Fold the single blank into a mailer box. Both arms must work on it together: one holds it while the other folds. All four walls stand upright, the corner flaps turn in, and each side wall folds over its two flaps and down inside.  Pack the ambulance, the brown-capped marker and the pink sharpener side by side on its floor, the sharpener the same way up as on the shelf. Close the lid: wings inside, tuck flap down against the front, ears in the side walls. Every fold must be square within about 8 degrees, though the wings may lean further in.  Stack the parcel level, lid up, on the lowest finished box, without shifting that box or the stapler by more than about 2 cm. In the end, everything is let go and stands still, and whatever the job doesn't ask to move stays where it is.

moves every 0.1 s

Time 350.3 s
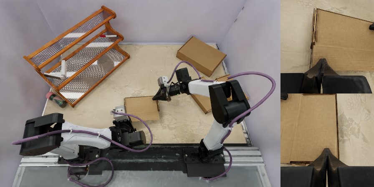C560 R518698354405531490490501599000 L485699328503542591596472510000

L504503499
L504501499
L503501499
L503501499
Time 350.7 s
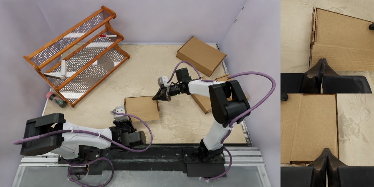C560 R518698354405531490490501599000 L486699328503542591595472510000

L502501499
L503500499
L502500499
hold
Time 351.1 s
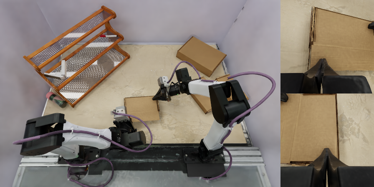C560 R518698354405531490490501599000 L486699328504541591595471508000

hold
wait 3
L499502501
L499505501
L500506502
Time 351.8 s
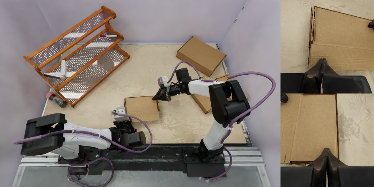C560 R518698354405531490490502599000 L486700328505541591596472508000

L500507502
L501506504
L501505505
L501505506
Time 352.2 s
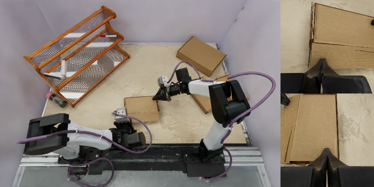C560 R518698354405531490490502599000 L486703328505541591596472507000

L501505505
L501503505
L501502504
L500500503
